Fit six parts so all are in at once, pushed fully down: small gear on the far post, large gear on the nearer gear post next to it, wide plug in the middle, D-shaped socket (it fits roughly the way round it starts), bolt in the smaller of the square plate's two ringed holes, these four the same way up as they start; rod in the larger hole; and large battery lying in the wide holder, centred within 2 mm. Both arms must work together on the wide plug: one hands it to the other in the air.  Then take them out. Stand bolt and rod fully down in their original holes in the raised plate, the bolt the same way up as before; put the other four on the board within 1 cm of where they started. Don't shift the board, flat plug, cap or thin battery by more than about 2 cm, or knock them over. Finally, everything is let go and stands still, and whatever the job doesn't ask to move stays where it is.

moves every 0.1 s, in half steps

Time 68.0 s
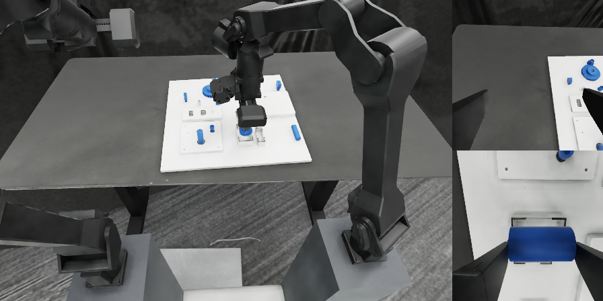C550 R511620369496600498492502600055 L437571377495566575600500507086

hold
hold
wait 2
R500508500
R501514501501500501500
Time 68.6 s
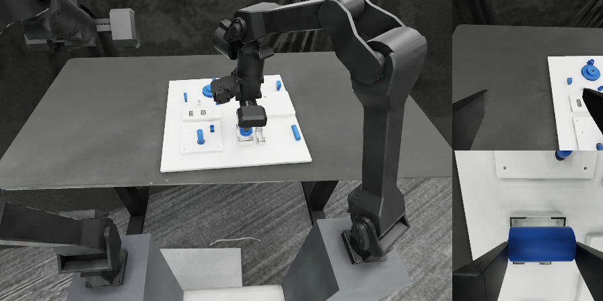C550 R512621370496600498492501600055 L437571377495566575600500507086

R500512500
R499512499
R500510500
R501514499
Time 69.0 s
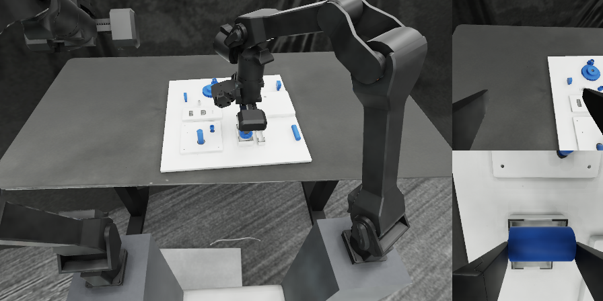C550 R512624370496600499492501600055 L437571377495566575600500507086

R500512500
R500512500
R500508500
R500508500
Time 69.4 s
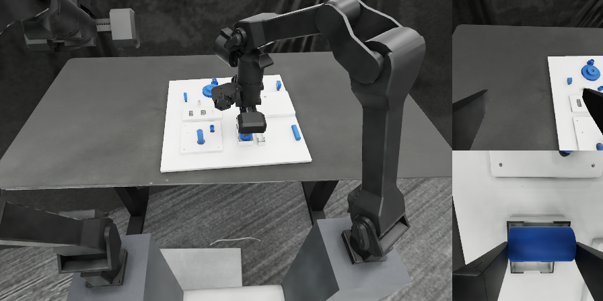C550 R512625370496600499492501600055 L437571377495566575600500507086

R499510501
R501510501
R501510501
R500510500
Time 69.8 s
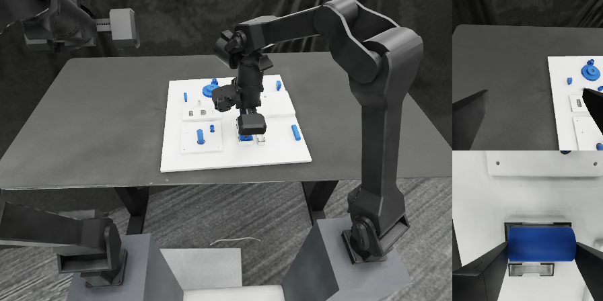C550 R512627370496600499492501600055 L437571377495566575600500507086

R499510499
R499510499
R501510499
R500510500
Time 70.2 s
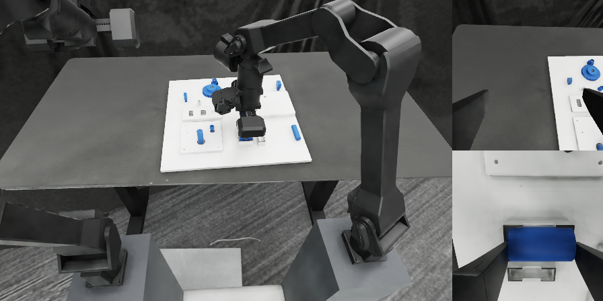C550 R512629370496600499492501600055 L437571377495566575600500507086

R500506500
hold
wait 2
R501502499500500500515
R501502499500500500515
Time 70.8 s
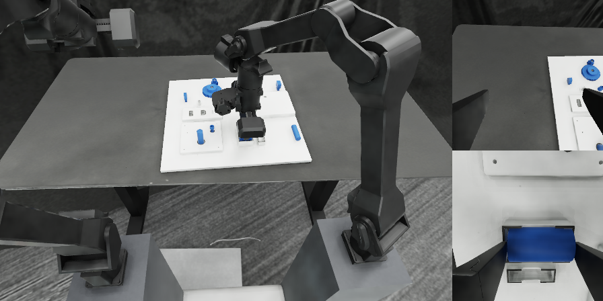C550 R512629370495600499492501600065 L437571377495566575600500507086

R501502499500500500509
hold
hold
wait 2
R499488499
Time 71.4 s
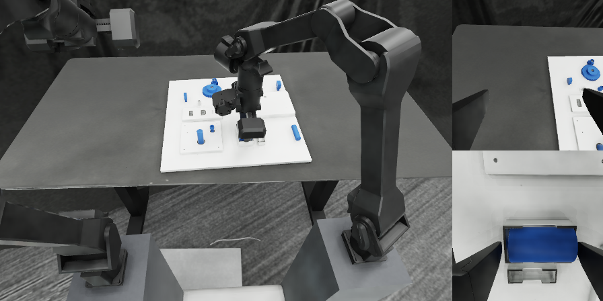C550 R512629370495600499492501600068 L437571377495566575600500507086

R500476500
R499470501
R500470500
R500470500
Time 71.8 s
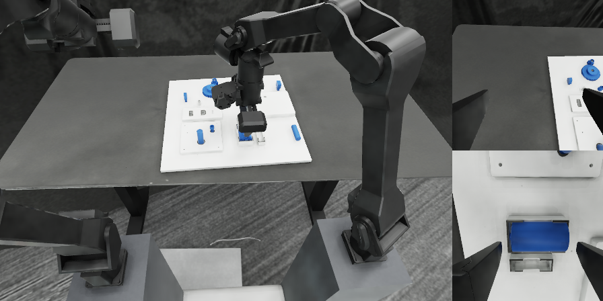C550 R512624370495600499492501600068 L437571377495566575600500507086

R500468500
R500468500
R500470500
R500470500
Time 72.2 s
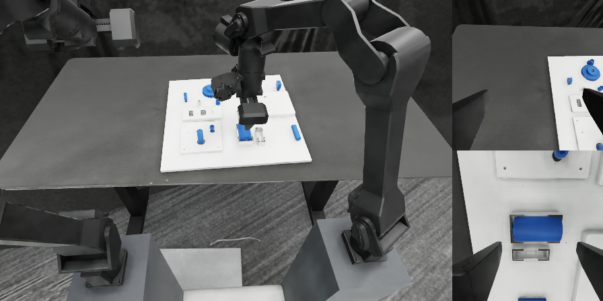C550 R512618370495600499492501600068 L437571377495566575600500507086

R500470500
R500470500
R500470500
R499480501
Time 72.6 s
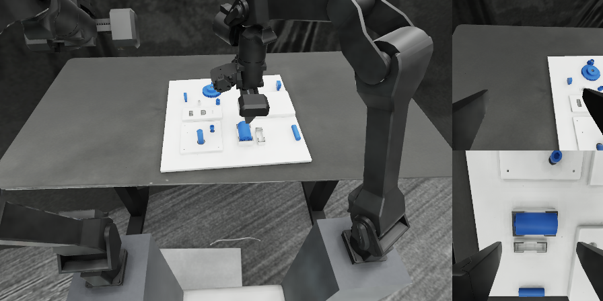C550 R512613370495600499492501600068 L437571377495566575600500507086

R499492501
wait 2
R500502503
R500506508504506501500
R499510521507512504500
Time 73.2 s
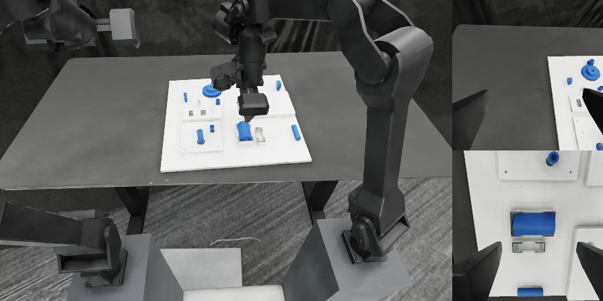C550 R512613370495600500492500600068 L437571377495566575600500507086

R499514533510518507500
R502518541513522507500
R504524548516528510500
R506526555519532512500
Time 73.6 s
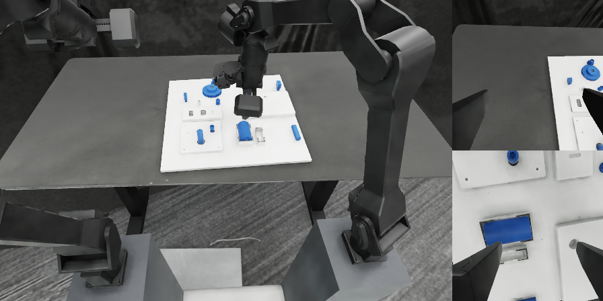C550 R512617379490599512510489599068 L437571377495566575600500507086

R507524562520536516500
R511524566520538516500
R514522569523540519500
R520520569525542521500
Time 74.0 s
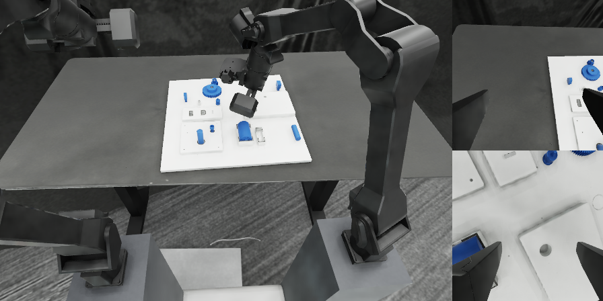C550 R514622392484594530538478590068 L437571377495566575600500507086

R523518569525544523500
R530512567525546526500
R533510564525546526500
R537506560525544526500
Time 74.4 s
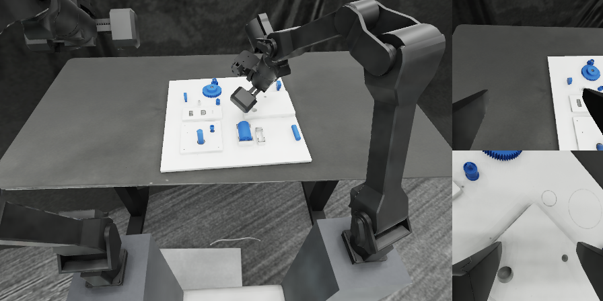C550 R520625406482584551568473568068 L437571377495566575600500507086

R541502556525542529500
R544500550526540530500
R545494546526538530500
R545492537525536529500
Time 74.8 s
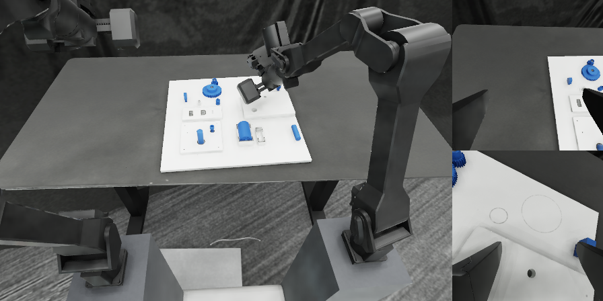C550 R529625416484570570588478541068 L437571377495566575600500507086

R545490531522534529500
R544488526520530528500
R539488520520526525500
R536488515518522522500
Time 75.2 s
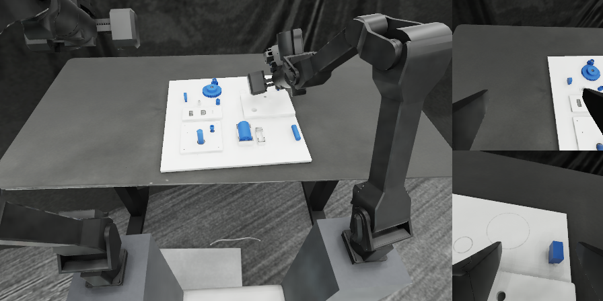C550 R537623421489556582598491520068 L437571377495566575600500507086

R531488511515518519500
R524490506513514515500
R518492504509510511500
R511496503504506507500
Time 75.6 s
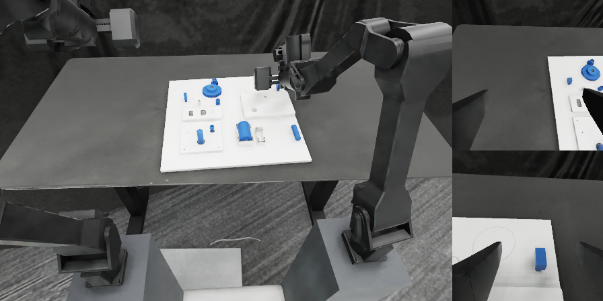C550 R541621422492549587599499510068 L437571377495566575600500507086

R504498501
hold
hold
hold
hold
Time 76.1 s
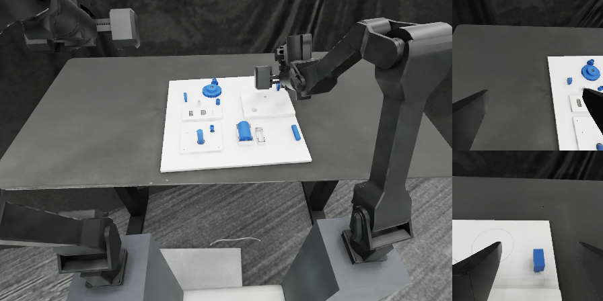C550 R542621423492548587600500509068 L437571377495566575600500507086

R500510500500500500460
R500520500500500500460
R500526500500500500473
R500524500500500500495
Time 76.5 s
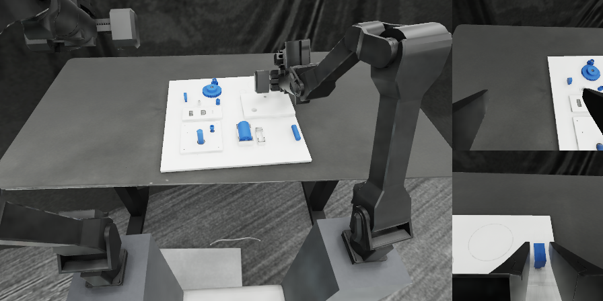C550 R542624422492548587600500509017 L437571377495566575600500507086

R501516501500500500509
R501516501
R500516500
R501518499
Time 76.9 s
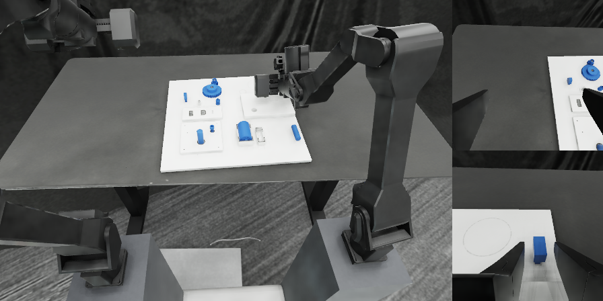C550 R542628423492548587600500509027 L437571377495566575600500507086

R500508500
R500508500
R500512500
R500512500
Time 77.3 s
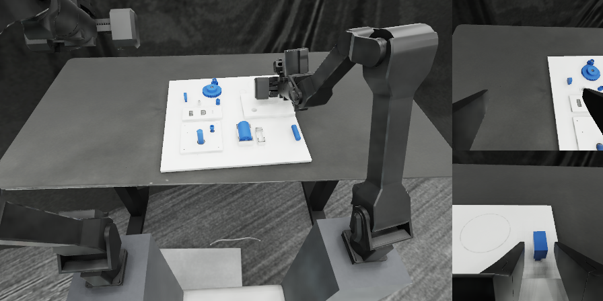C550 R542630423492548587600500509027 L437571377495566575600500507086

R500510500
R500508500
R500504500
R500504500
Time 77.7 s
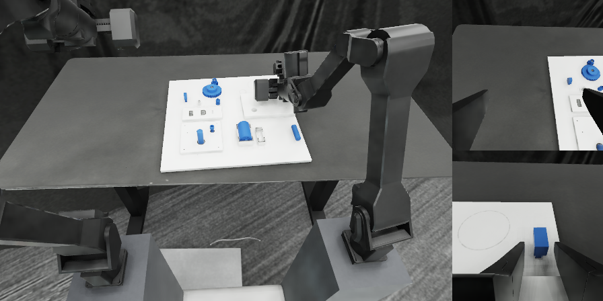C550 R542631423492548587600500509027 L437571377495566575600500507086

R500504500499500499479
R500502500500500500479
R499498501500500500493
hold
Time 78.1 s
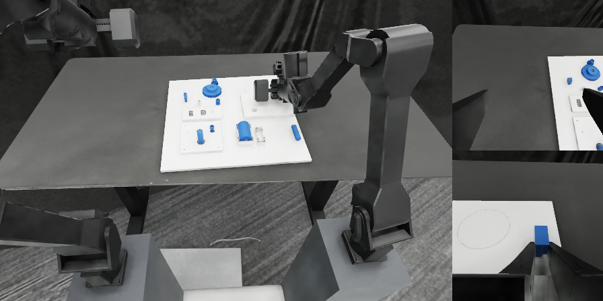C550 R542632423492548587600500509009 L437571377495566575600500507086

hold
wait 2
R500498500
R500490500
R500484500
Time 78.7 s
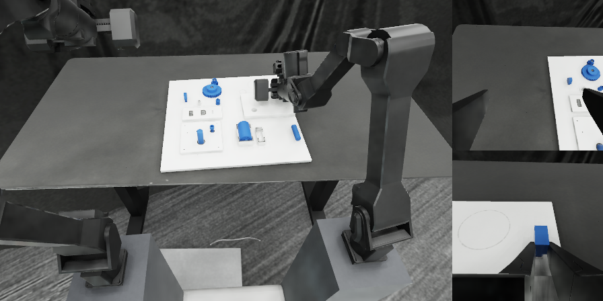C550 R542631422492548587600500509009 L437571377495566575600500507086

R500482500
R500480500
R500488500
hold
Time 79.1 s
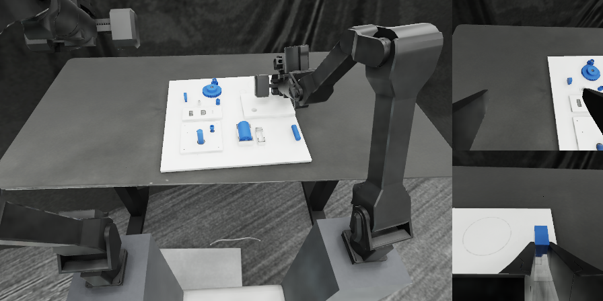C550 R542628423492548587600500509009 L437571377495566575600500507086

hold
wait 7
R490498496503496500500
R463498487507490501500
R429492473513484501500
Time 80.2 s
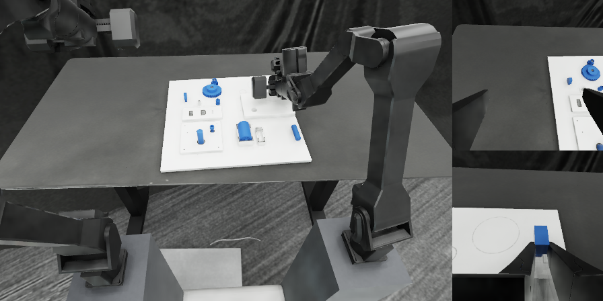C550 R537627421488545588599500513009 L437571377495566575600500507086

R398486456518478504500
R381482436523472505500
R375478420524468506500
R378472408524466509500
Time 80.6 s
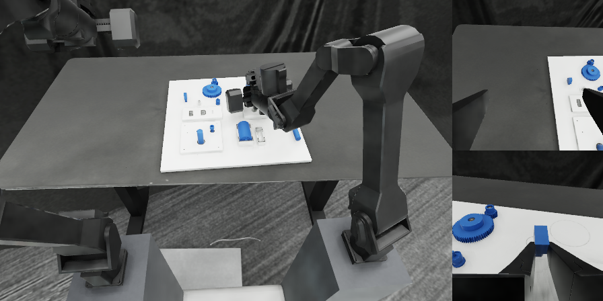C550 R513623408468531590594500533009 L437571377495566575600500507086

R390470401523468511500
R407470400521470509500
R426472410519474509500
R447478428514480508500
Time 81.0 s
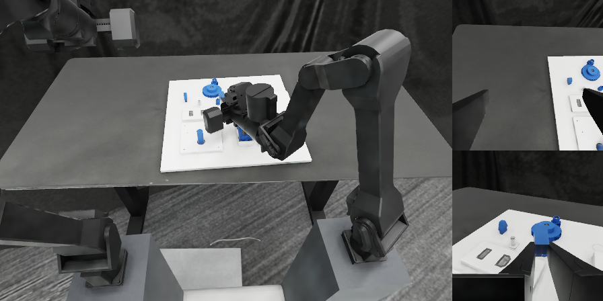C550 R495617390449515585586501551009 L437571377495566575600500507086

R469484454509488505500
R488494480
R498498496
hold
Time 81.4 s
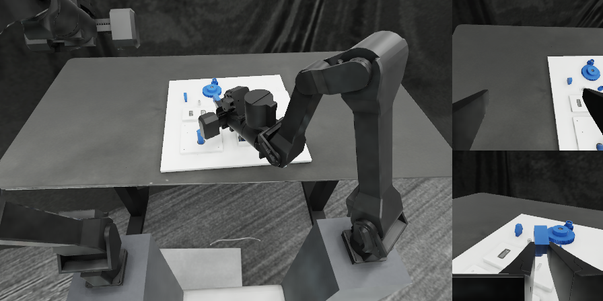C550 R493616386446512583584501554009 L437571377495566575600500507086

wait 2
L503502503499500499500
L514508511493498493500
L532518522487494488500
L549526533481490482500
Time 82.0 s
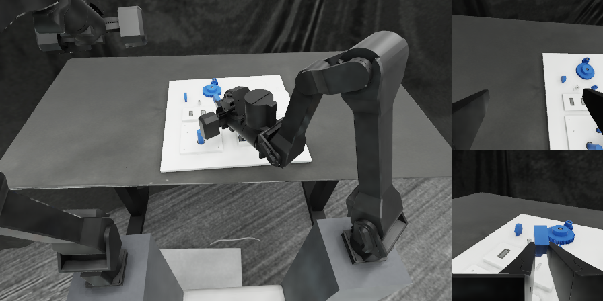C550 R493616386446512583584501554009 L440572379497570572600496509086

L563538538475486479500
L579546539471482481500
L591554537468480484500
L601560533469478487500
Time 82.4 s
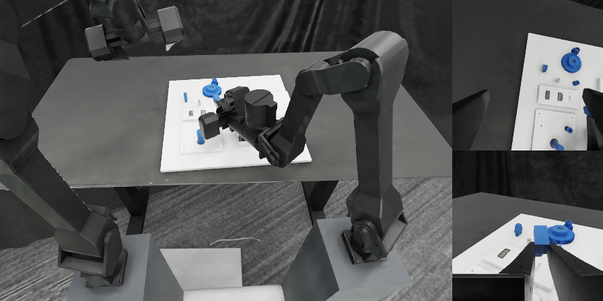C550 R493616386446512583584501554009 L458583387498584554596486524086

L607566524470476491500
L609570516470476496500
L605572506475478501500
L599568498479478505500
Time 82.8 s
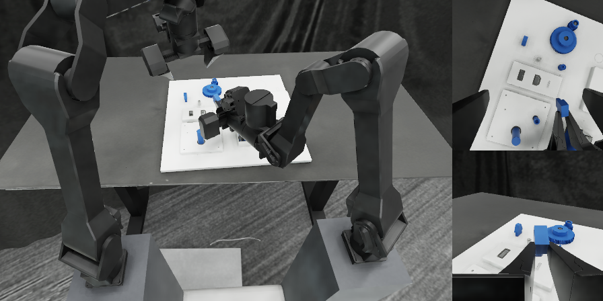C550 R493616386446512583584501554009 L480598389492593536590492542086

L588562492483480506500
L572552488487484507500
L553540487493488507500
L532522492496494504500
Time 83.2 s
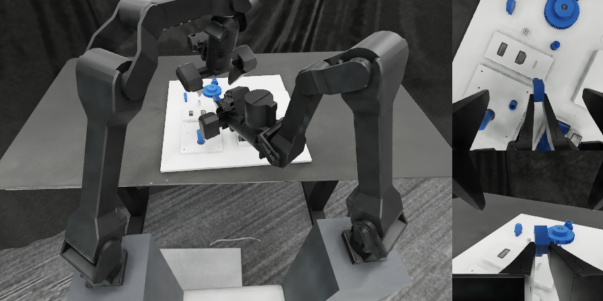C550 R493616386446512583584501554009 L493608386484595527586500551086

L513506498
hold
hold
hold
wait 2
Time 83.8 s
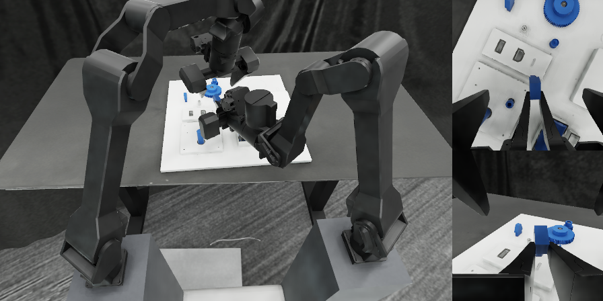C550 R493616386446512583584501554009 L494609386483595527585501552086

L499506501501498501460
L499510501504498501460
L497512503504496501474
L499508501
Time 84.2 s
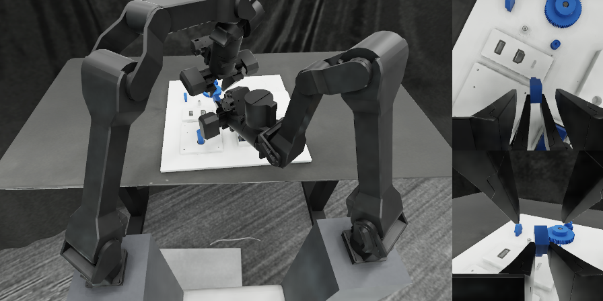C550 R493616386446512583584501554009 L493611387482594528585500553042

L499508501501498501510
L499510501
L497510503
L497510503
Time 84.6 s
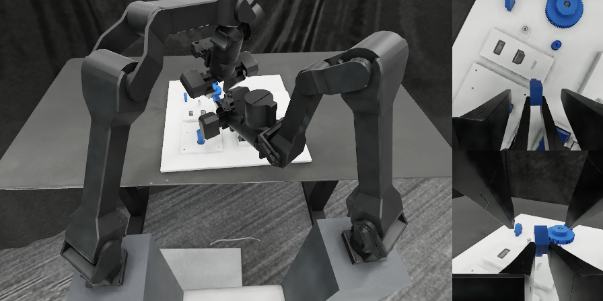C550 R493616386446512583584501554009 L493612387482594529585500553046

L497508503
L497508503
L499510501
L499510501
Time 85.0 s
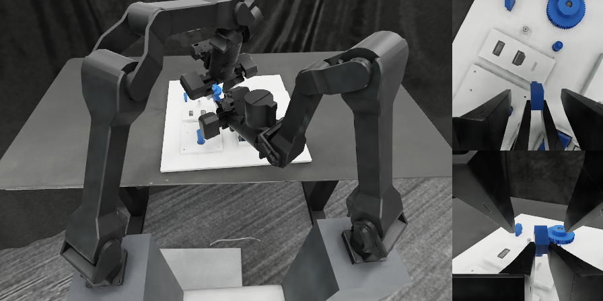C550 R493616386446512583584501554009 L493614388482594529584500554046

L499510501
L497508503
L499506501
L499506501
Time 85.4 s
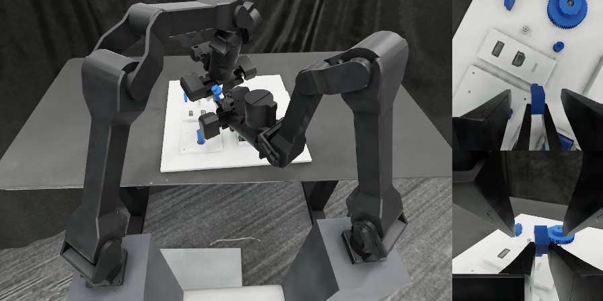C550 R493616386446512583584501554009 L493615388482594529584500554046

L499504501500498500460
L499502499500498500460
L499502499500500500475
hold
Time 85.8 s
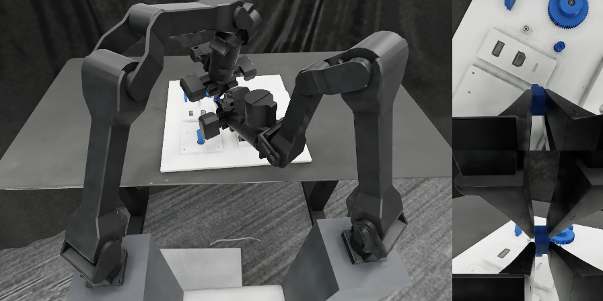C550 R493616386446512583584500554009 L492616388481594529584500554009

hold
hold
hold
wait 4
R500502500500500500524
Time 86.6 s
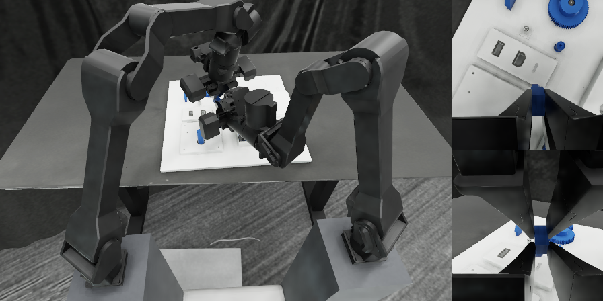C550 R493616386446513583584500554009 L492616388481594529584500554009

R501500501500500500524
R500500500500500500515
hold
hold
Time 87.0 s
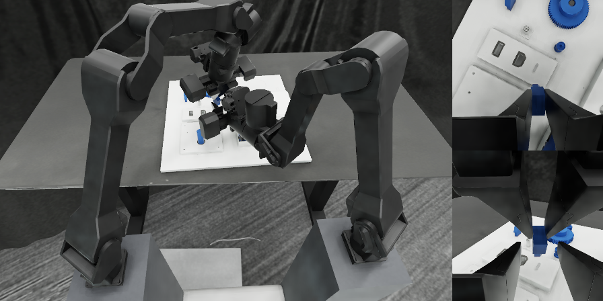C550 R493616386446512583584500554033 L492616388481594529584500554009

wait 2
R504498496
R505500491
R508498488
R507498490
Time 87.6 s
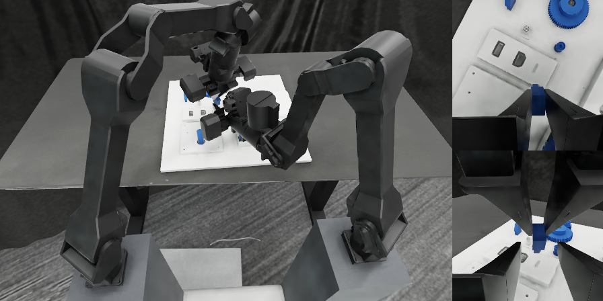C550 R494616384446512583584500554033 L492616388481594529584500554009

R505500491
R504500490
R504498490
R505498491
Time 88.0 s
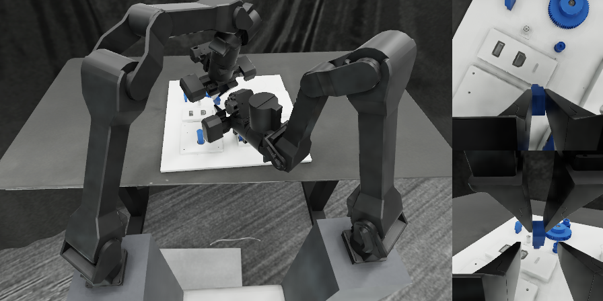C550 R495616383446512583584500554033 L492616388481594529584500554009

R505500491
R503500494
R503498494
R506498494
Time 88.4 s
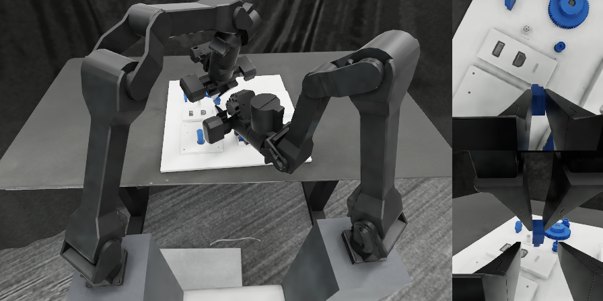C550 R496615381446512583584500554033 L492616388481594529584500554009

R507500493
R505500491
R503498491
R501498496
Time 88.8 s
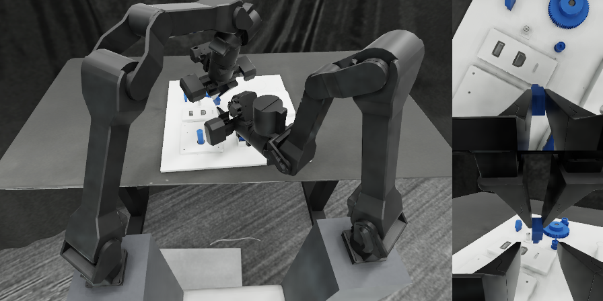C550 R497615380446512583584500554033 L492616388481594529584500554009

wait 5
R503500500
R507498504499502499500
R513498510497504497500
R522496518496506496500
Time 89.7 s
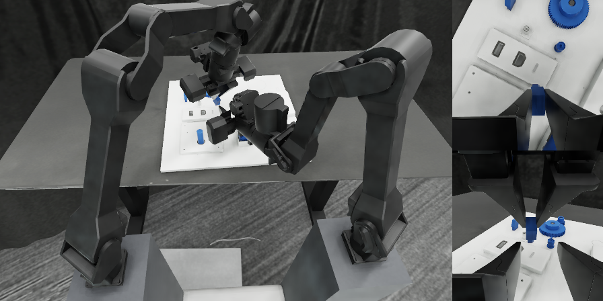C550 R499615381448514584585500552033 L492616388481594529584500554009

R527492523494506494500
R533488526493508493500
R542490526491510492500
R550488526488512492500
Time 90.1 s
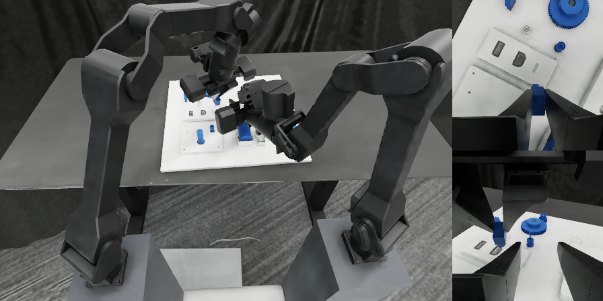C550 R506613386454522586588499547033 L492616388481594529584500554009

R556486526488512492500
R563484524488512492500
R568484518486514492500
R574482512486516492500
